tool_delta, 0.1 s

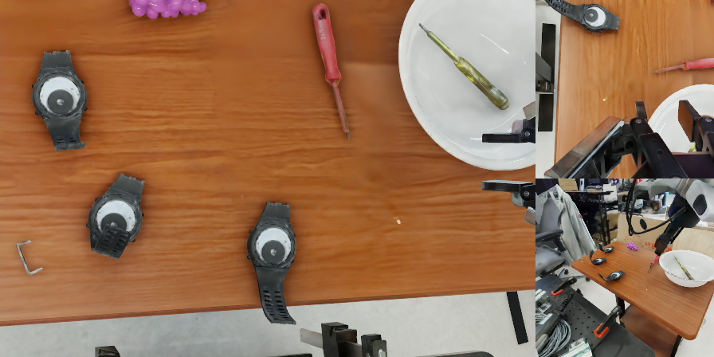R 358 560 93, -44 89 14, -8 -20 98, 36. Camera 719, 27 96 12, 96 -27 0

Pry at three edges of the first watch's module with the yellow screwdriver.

R457534517492506526499
